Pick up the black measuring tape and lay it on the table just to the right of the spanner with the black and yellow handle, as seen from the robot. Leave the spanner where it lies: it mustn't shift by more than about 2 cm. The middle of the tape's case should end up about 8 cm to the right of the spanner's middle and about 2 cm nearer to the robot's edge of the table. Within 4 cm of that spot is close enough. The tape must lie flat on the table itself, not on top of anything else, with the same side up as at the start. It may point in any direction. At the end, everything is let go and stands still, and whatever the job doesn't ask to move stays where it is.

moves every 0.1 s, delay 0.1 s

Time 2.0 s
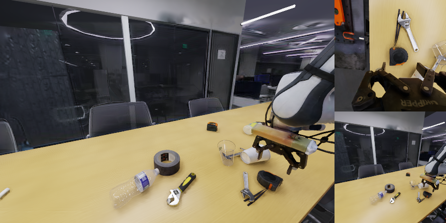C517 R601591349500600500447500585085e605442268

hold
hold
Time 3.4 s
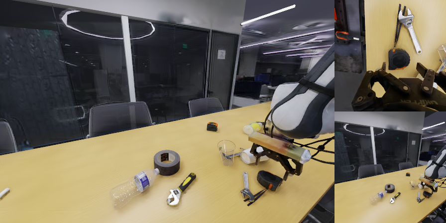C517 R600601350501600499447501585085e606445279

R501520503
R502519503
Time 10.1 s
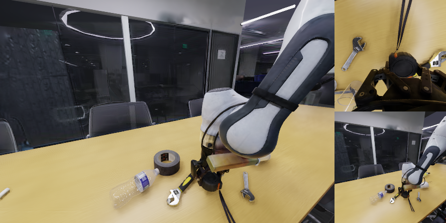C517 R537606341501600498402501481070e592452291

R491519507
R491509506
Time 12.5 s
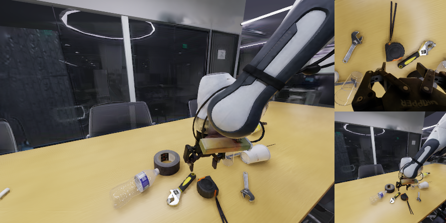C517 R532588346498600501401498484085e593446279

R514489490498497497500
R512496490498498498500
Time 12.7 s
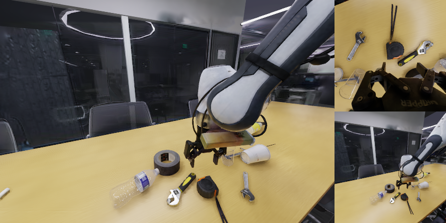C517 R533586345499600502401499484085e593445276

R510497491497498498500
R509496492498498499500
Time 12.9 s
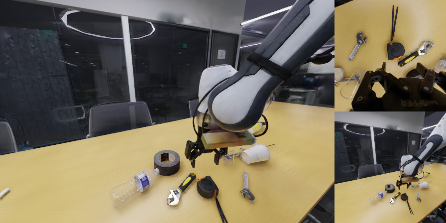C517 R533587344499600501401499484085e593445276

R507495494
R505495496
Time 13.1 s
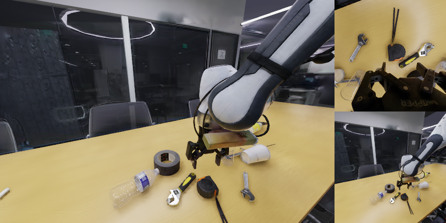C517 R534586344499600500401499483085e593445275

R503497498
R501499499
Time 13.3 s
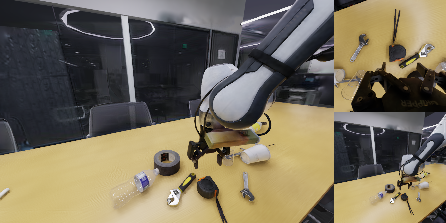C517 R535585343500600500402500482085e594444274

hold
hold
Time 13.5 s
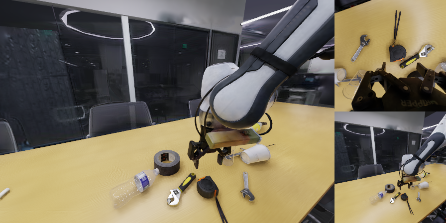C517 R535585343500600501402500482085e594444273

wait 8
R499501501
R499501501
hold
R499501501
R499501501
R499500502
R498500502
R498499502
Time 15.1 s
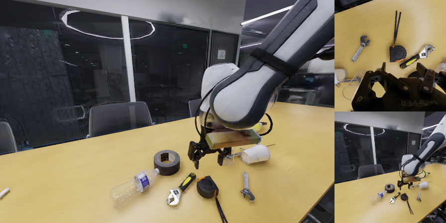C517 R535585343500600500402500482085e594444273

R499500501
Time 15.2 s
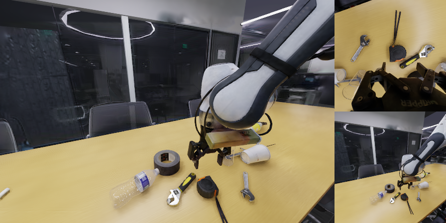C517 R535585343500600500402500482085e594444273

done
